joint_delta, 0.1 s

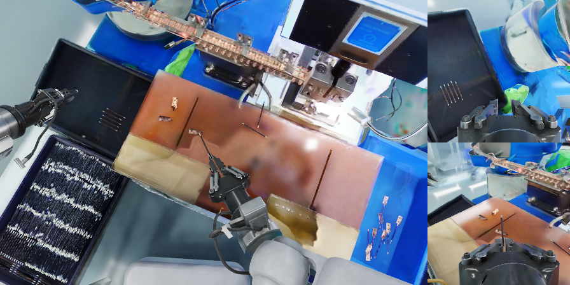R joints -140 -33 78 126 94 5 34, 512 -75 73, 75 44 -50, 50 -87 -1, 3. L joints 28 -47 -12 -93 -133 26 -64, 651 274 63, 65 -26 -71, 47 -60 65, 22. Camera 348 -90 771, 27 1 -96, 5 -100 0

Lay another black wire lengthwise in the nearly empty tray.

R469424531464499538520497 L524522489418487498540501
